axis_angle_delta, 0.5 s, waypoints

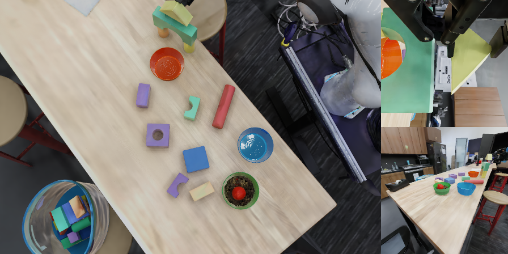R 420 -468 202, 86 51 0, 0 0 100, 49. Camera 668 71 1243, -9 -17 -98, -88 47 0

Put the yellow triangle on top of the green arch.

position: 0.2 0.3 -1.7; rotation: 0.36 -0.11 0.93 0.2; gripper: 1.0
